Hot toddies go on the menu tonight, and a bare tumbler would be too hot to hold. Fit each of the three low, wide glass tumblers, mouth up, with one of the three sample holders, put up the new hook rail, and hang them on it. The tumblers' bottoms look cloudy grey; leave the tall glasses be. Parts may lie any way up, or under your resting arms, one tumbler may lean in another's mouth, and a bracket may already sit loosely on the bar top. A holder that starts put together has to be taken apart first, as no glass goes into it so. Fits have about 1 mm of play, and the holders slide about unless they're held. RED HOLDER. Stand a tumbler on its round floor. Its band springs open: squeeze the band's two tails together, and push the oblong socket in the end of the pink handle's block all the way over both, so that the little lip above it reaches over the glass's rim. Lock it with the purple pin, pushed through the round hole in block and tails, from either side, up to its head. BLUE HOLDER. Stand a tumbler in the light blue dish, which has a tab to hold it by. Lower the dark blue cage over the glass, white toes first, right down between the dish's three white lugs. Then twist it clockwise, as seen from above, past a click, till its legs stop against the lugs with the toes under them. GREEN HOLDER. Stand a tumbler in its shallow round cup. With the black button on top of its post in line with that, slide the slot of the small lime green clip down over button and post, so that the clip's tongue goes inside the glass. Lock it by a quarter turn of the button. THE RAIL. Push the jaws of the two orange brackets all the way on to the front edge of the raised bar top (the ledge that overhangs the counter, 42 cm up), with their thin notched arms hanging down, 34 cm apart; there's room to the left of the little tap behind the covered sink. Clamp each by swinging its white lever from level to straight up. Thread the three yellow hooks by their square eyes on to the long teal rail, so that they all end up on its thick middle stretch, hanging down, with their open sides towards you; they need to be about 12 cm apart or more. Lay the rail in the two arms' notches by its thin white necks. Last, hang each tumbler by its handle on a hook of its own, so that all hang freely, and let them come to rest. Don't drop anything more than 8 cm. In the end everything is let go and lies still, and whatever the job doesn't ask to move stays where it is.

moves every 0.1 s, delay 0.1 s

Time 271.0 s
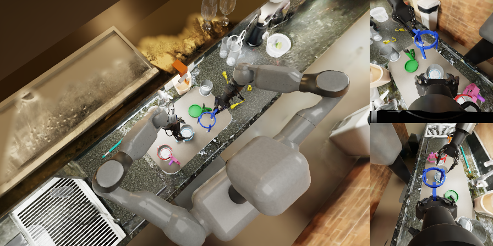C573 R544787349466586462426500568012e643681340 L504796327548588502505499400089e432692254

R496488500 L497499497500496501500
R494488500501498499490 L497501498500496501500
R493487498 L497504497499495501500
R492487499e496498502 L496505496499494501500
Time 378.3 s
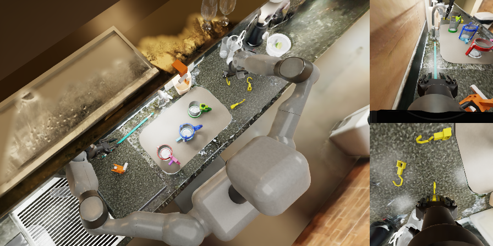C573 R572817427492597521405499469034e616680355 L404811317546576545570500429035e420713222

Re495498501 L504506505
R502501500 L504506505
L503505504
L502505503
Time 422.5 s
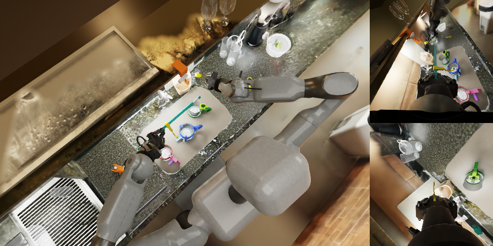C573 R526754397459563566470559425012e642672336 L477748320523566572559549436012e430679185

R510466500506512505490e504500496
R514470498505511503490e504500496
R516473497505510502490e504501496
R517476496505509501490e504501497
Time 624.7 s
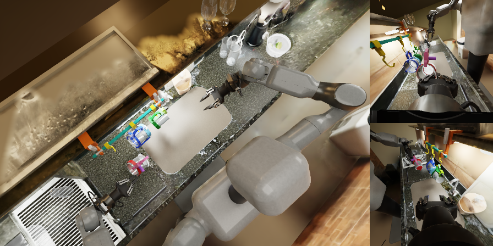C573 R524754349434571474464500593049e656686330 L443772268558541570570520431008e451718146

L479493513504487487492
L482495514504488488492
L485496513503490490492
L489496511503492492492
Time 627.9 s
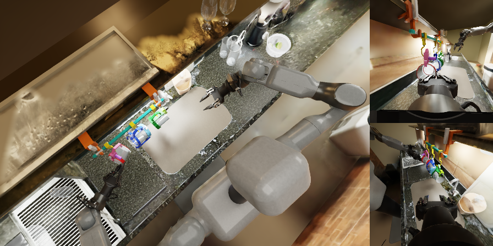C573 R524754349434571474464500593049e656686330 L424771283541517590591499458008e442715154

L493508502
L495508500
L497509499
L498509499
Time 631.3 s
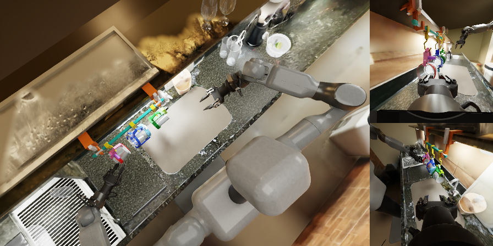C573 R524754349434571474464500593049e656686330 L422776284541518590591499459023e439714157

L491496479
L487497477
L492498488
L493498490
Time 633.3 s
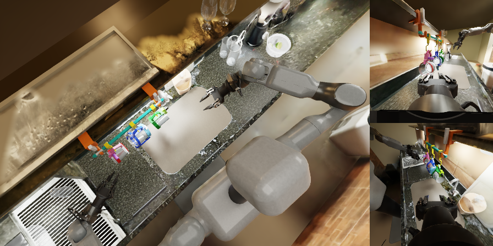C573 R524754349434571474464500593049e656686330 L416773269541517590591499459023e444715152

hold
hold
hold
hold
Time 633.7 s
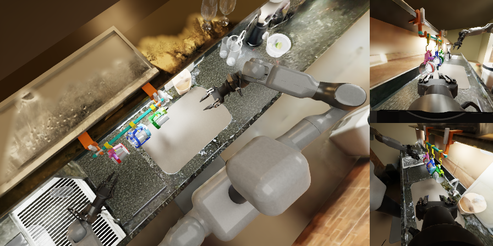C573 R524754349434571474464500593049e656686330 L416773269541517590591499459023e444715152

hold
hold
hold
hold
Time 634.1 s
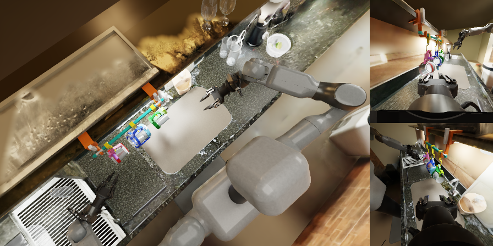C573 R524754349434571474464500593049e656686330 L415773269541518590591499459023e444715152

hold
hold
hold
hold
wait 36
done
